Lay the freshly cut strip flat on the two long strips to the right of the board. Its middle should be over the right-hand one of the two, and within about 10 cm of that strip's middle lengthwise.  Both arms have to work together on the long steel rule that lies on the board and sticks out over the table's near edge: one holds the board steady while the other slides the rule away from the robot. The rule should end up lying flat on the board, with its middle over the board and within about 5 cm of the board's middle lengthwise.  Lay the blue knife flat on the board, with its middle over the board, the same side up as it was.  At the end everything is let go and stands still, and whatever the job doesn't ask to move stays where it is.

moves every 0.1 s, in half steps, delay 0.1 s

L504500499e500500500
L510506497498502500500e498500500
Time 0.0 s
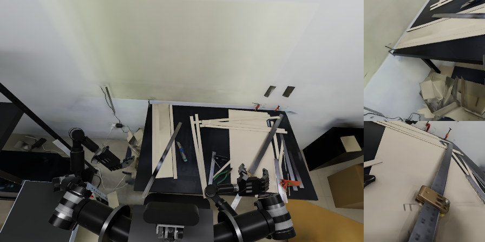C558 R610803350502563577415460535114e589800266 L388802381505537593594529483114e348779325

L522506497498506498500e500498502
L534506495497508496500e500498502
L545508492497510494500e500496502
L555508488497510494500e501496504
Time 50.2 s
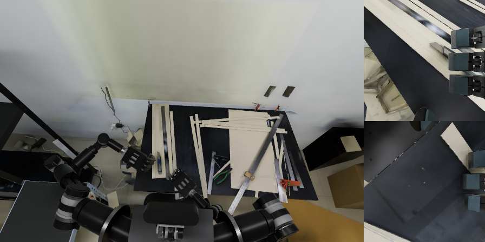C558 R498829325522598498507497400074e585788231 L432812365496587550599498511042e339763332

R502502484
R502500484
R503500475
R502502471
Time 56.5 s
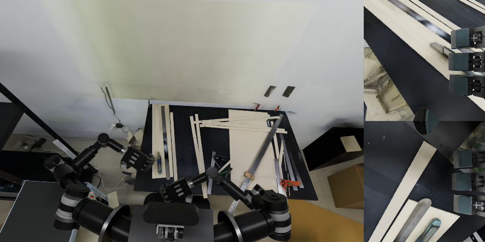C558 R492825319502590543598507479048e601796300 L432812365496587550599498511042e339763332

R500500516498512500500
R501498524496520501500
R502498528496522503500
R502500516498512500500
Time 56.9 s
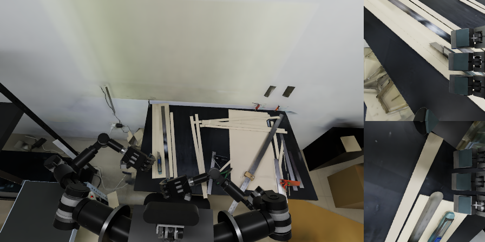C558 R492825324507591540594507467048e602797297 L432812365496587550599498511042e339763332

R502500516498514500505
R501498524496520503505
R504498528496522501500
R502500516498512500500
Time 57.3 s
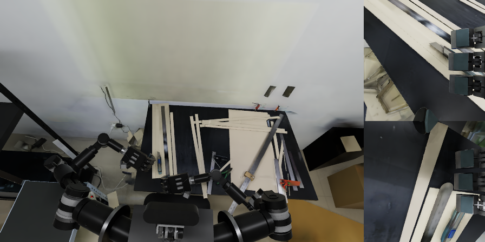C558 R492825328511593536589507455053e604798294 L432812365496587550599498511042e339763332

R500500516498512500500
R501498524496520501500
R502498530496522503500
R502500516498512502500
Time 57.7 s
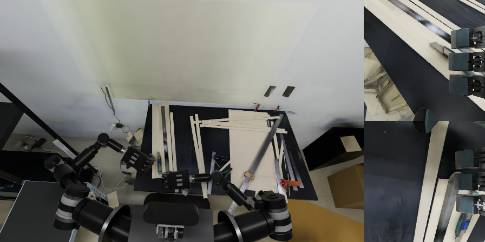C558 R493824334515594532581506442053e604798292 L432812365496587550599498511042e339763332

R502500516498512500505
R503498524496520501505
R502498528496522501500
R500500516498512500500
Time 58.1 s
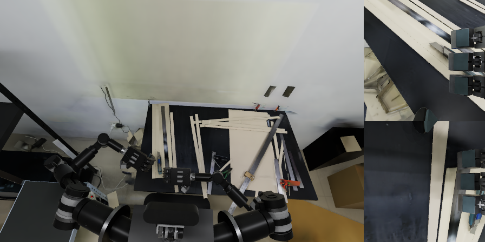C558 R494824338518594528574505433057e604799290 L432812365496587550599498511042e339763332

R500498516498512500500
R501498524496520503500
R504498528498522502500
R502500516498514500500
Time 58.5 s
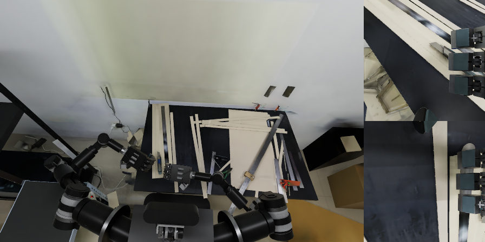C558 R494824343521595523564504423057e603799287 L432812365496587550599498511042e339763332

R500500516498514500506
R501498524496520501506
R502498528496522501500
R500498516500512500500
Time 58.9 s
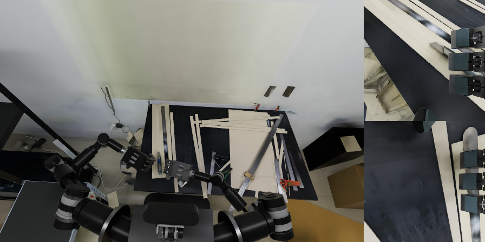C558 R494824347523596518555503416062e600800284 L432812365496587550599498511042e339763332

R502498516498512500500
R503498524496518503500
R502498528498522500500
R500500516498512500500
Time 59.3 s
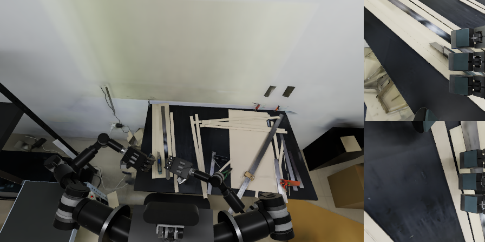C558 R495823351524596513544501410062e596800280 L432812365496587550599498511042e339763332

R500500516498512500505
R501498524496520503505
R502498526496522501500
R500498514498512500500
